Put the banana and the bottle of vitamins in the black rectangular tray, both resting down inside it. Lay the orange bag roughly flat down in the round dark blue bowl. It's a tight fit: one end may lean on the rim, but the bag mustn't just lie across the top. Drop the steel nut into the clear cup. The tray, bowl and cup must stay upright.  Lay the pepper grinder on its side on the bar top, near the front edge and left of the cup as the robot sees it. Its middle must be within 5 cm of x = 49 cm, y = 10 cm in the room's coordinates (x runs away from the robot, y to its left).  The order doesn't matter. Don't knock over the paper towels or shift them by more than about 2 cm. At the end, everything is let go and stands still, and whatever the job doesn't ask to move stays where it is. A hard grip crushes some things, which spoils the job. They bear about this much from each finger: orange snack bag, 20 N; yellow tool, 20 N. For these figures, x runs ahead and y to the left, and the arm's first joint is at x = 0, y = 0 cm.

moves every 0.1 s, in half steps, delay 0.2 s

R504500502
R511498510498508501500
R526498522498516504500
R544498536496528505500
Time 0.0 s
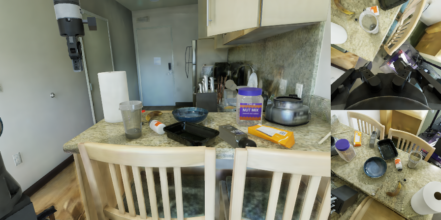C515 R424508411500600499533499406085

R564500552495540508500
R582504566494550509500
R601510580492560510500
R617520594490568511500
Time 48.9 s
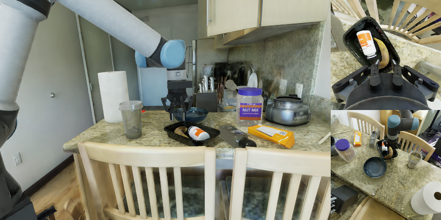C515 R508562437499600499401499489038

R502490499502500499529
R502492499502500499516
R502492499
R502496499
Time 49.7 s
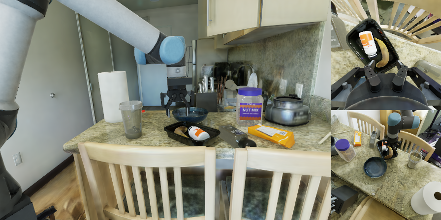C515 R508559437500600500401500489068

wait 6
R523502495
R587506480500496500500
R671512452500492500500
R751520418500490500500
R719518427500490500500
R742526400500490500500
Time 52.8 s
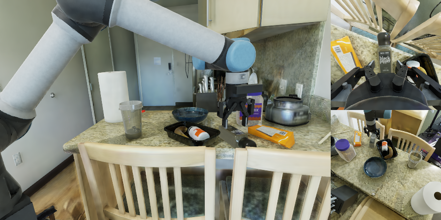C515 R560566415500600499402500481068

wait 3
R503510501500492500500
R504518500500484500500
R504530500500484500500
R504542500501488502500
R502550499501492502500
R501556497
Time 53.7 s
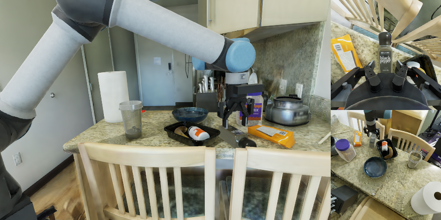C515 R560567415501600500403501476068

R501558497
R500560496
R500548496
R500540496
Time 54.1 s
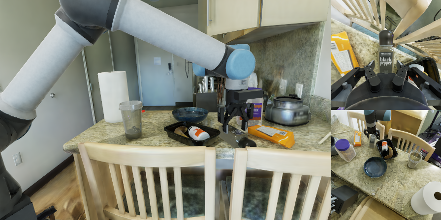C515 R561572415501600500403501474068

R500534496
R500528496
R500524496
R500520496498502501460
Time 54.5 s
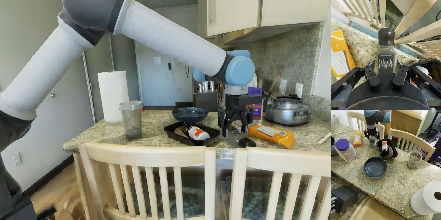C515 R561576415501600500403501474068

R500516496498502501460
R498514497499502503460
R498512497
R498512497501500502460
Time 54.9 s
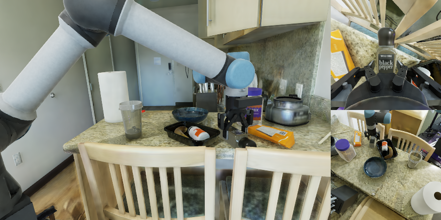C515 R561577415501600500403501475060

R498508497501500502460
R498508497501500502460
R498508497499500503460
R498508497
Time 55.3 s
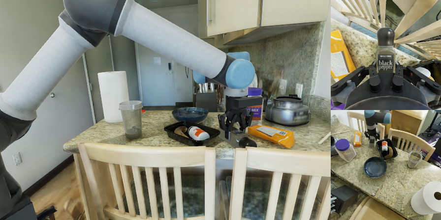C515 R561577415501600500403501475049

R498508497
R498508497
R499508498
R499496498
R499484498
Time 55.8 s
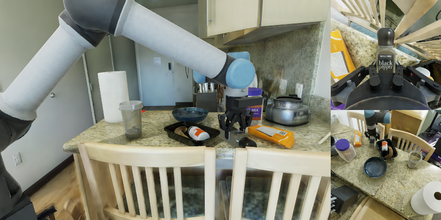C515 R561577415500600500403500475049

R499472498
R501460497
R503450498
R504444500
R506440498
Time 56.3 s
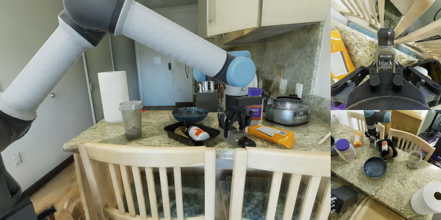C515 R560576415499600500403499475049

R507438500
R507446500
R507444500
R507444500
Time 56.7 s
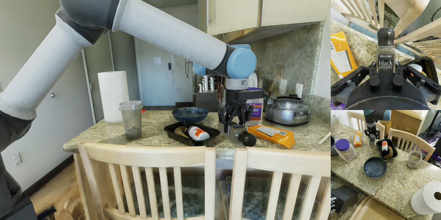C515 R560570415498600499403498475049

R506440498
R506438498
R506436498
R506436498
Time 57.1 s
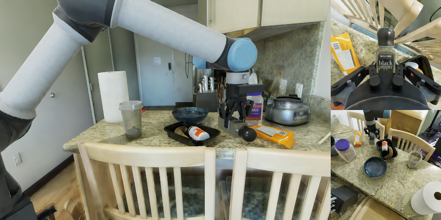C515 R560565415498600499403498475049

R507436500
R507436500
R507444500
R506456498
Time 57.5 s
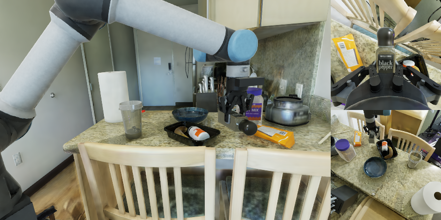C515 R560559415498600499403498475049

R504468500
R504476500
R504480500
R506482498
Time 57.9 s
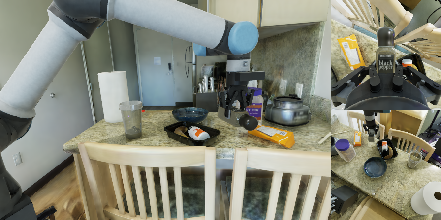C515 R560556415498600499403498475049

R504484500
R504490500
R503494501
hold
